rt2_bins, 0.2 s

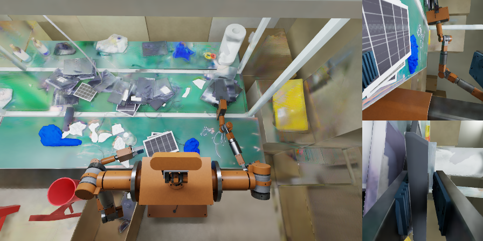R 645 -345 82, 98 -8 -21, 21 -2 98, 17. L 218 243 138, 36 -91 -21, 7 -20 98, 87. Camera -33 -8 1342, 36 -1 -93, 0 -100 1

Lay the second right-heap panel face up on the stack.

0 129 128 133 128 124 128 255 128 128 128 128 128 128 0
